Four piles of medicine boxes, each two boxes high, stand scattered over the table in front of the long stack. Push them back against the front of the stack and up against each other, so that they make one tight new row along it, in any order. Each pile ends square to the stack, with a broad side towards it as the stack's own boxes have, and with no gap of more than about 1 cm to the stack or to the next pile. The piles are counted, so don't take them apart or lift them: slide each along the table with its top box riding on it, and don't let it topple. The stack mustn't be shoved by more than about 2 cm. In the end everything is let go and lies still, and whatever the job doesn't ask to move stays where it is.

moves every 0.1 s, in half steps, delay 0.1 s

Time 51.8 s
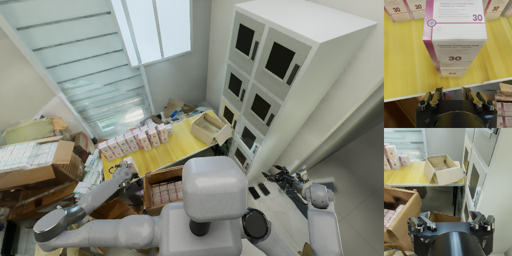C550 R606736364464561571589501545088e615704223 L391792376490593535596499529041e365683276

L478528542486504497500
L478512534494508501500
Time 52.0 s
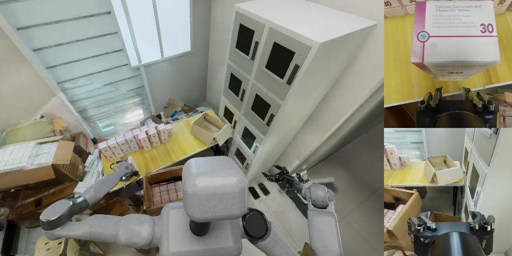C550 R606736364464561571589501545088e615704223 L390796380492596529596499528041e365683283

L479504532494522501500
L479500538492534498500
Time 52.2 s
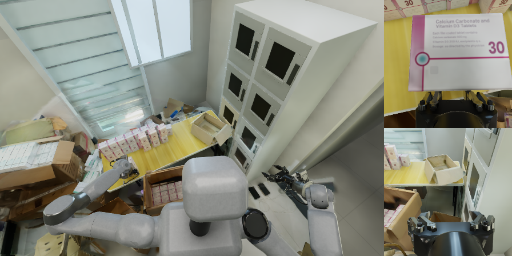C550 R606736364464561571589501545088e615704223 L389797382494596526597500523041e366683288

L475496548492538500500
L471494547491538502500
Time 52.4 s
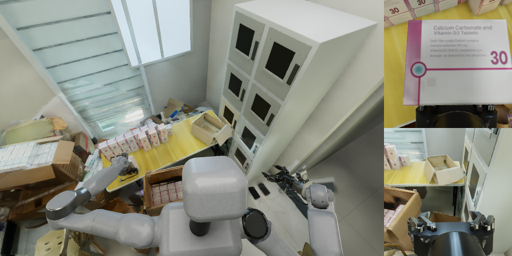C550 R606736364464561571589501545088e615704223 L389797386500597524600498509041e367679293

L465492546495540505500
L467494546499538506500
